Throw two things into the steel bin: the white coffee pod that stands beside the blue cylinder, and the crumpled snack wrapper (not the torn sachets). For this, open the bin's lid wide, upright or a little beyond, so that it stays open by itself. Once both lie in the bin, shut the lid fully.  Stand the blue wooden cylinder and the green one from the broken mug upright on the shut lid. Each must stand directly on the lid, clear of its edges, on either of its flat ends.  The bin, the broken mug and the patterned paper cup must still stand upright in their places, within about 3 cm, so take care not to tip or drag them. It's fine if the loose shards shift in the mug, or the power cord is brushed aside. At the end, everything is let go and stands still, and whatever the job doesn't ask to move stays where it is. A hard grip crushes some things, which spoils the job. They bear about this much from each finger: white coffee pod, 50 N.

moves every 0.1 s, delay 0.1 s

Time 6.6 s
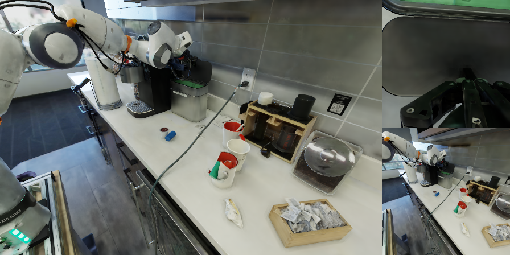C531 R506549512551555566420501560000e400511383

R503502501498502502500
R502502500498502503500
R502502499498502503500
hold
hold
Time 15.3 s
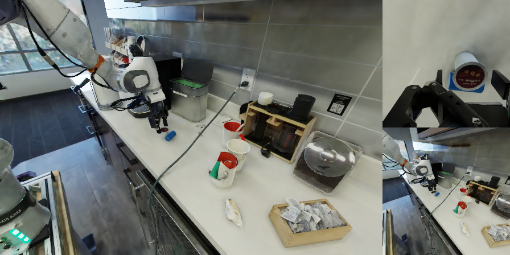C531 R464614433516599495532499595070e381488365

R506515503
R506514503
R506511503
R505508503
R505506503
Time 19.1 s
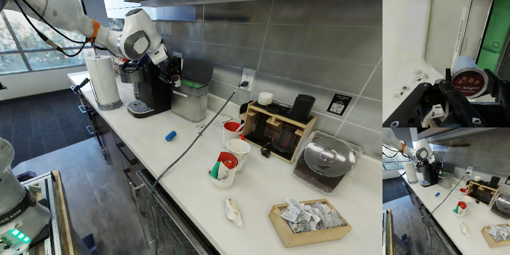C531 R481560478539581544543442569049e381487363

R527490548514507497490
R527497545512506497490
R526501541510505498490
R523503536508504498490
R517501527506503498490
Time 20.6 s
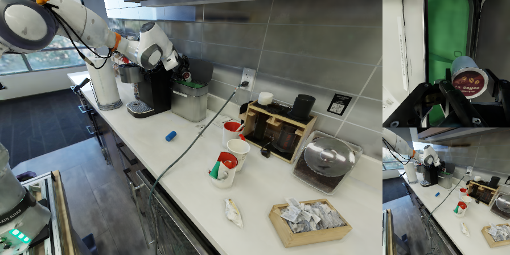C531 R494564498545572553546431555049e389500380

R502496508502500498519
R501496507502500499519
R501495506502500499519
R501496506501500499512
R501497505
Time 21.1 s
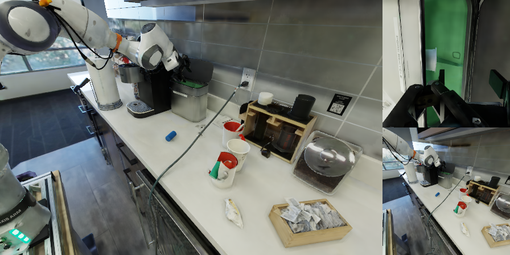C531 R495563499545571554546430554068e389501380

R501498503
R500500502
hold
hold
hold
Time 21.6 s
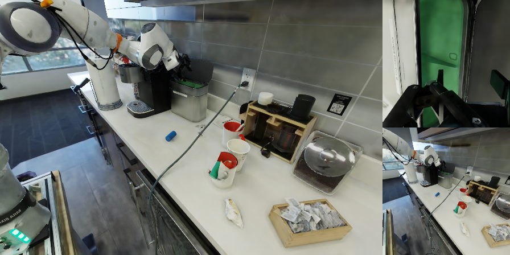C531 R495563500545571554545429554067e389501380

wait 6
R496489486
R492479473500501502500
R493478459499502504500
R493482447499502507500
R492490439498502509500
R489498449497501508500
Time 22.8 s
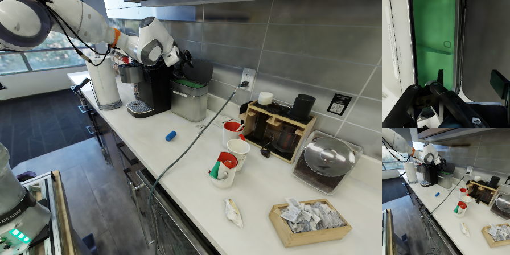C531 R498556491547570554548429551067e388497376

R490504449497500509500
R491508448496500509500
R494511444496500510500
R493509453497500509500
R494508453497500509500
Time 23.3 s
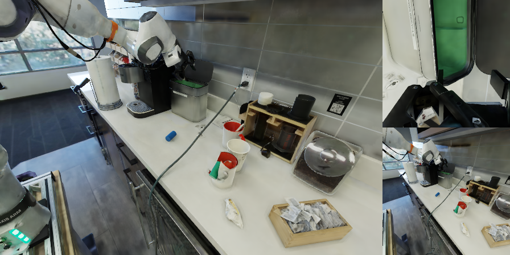C531 R501557475544574550555433550067e387491367

R494509452497500509500
R495510448497500510500
R494508456498499509500
R494508455498499509500
R494508454498500509500
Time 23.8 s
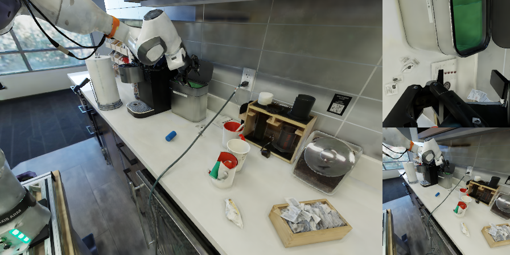C531 R504559461541578547561438549067e387488361

R495510449498500509500
R493508458498500508500
R493509457498500508500
R494509456498500509500
R495510452498500510500
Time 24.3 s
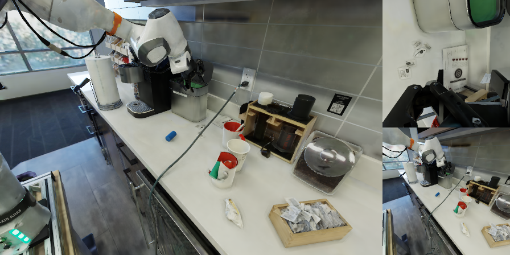C531 R508562447537582544567444548067e388486357

R494508459499499508500
R495508458499499508500
R494509457499500509500
R495511453499500510500
R494508462499500508500
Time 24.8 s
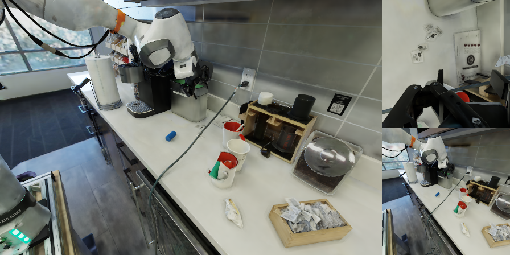C531 R512565432533585540573450546067e389485353

R494508461499500508500
R494508460499500508500
R496510455499500509500
R494508463500500508500
R495508461500500508500
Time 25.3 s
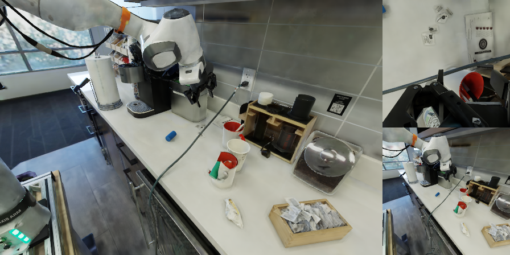C531 R516568418529588537578456544067e390485350

R495509461500500508500
R497511456499501509500
R495509465499500508500
R497510464499500508500
R499511463499501508500
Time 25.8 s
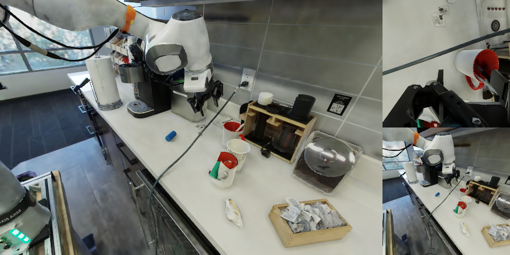C531 R519571404524591534583462542067e392485348

R502513459499501508500
R502511466499501507500
R503511466499501507500
R505512465499501507500
R507513461498501508500
